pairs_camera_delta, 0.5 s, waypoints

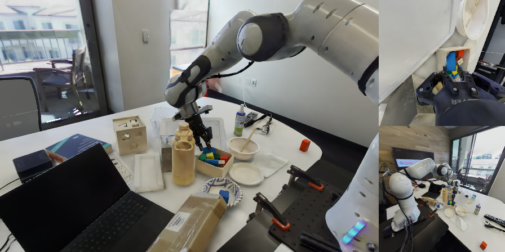R 73 101 978, 40 91 14, 72 -21 -66, 42. Camera 632, 3 -88 -47

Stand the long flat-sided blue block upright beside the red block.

position x=+0 y=+0 z=+0 rotation rx=+0.2 ry=-0.1 rz=-0.3 grip=-42
